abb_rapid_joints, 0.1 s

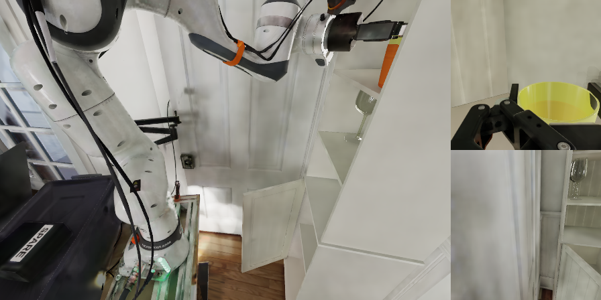R joints 16 -17 8 -121 -94 108 -73, 594 12 358, 66 -75 1, -75 -66 0, 76. Camera 187 -360 355, 5 85 -53, 100 -8 -4
MoveAbsJ [15.6,-16.6,7.5,-120.7,-93.9,108.1,-73.5], vmax, fine, tool0;
g_MoveTo 76.0;

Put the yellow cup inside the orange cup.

MoveAbsJ [15.6,-15.5,7.4,-120.5,-94.1,108.7,-71.8], vmax, fine, tool0;
g_MoveTo 36.7;
